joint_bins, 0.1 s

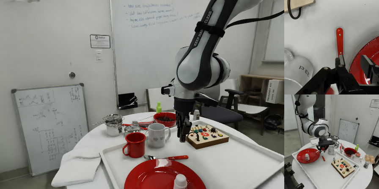R joints 4 37 5 -125 -2 163 -54, 531 96 115, 0 4 -100, -89 45 2, 34. Camera 128 485 429, 85 -46 -24, -48 -88 -2

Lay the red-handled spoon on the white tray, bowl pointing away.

127 130 128 129 127 129 126 99
